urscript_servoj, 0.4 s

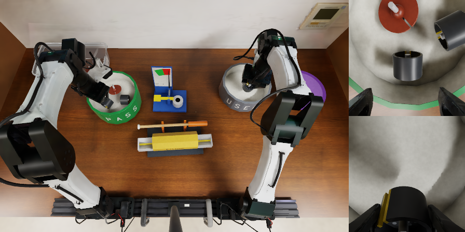R joints -7 137 126 -76 2 10, 479 -314 102, 7 -3 -100, -29 -96 1, 45. L joints 7 109 95 -67 2 33, 394 293 156, 15 -3 -99, -44 -90 -4, 62. Camera 43 1 785, 39 1 -92, 1 -100 0
servoj([-0.1266, 2.3861, 2.2020, -1.3246, 0.0273, 0.1750]) # right
rq_move(131) # right
servoj([0.1301, 1.8983, 1.6592, -1.1772, 0.0382, 0.5772]) # left
rq_move(84) # left

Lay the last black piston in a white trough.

servoj([-0.1191, 2.4225, 2.2786, -1.3457, -0.0161, 0.5769]) # right
rq_move(168) # right
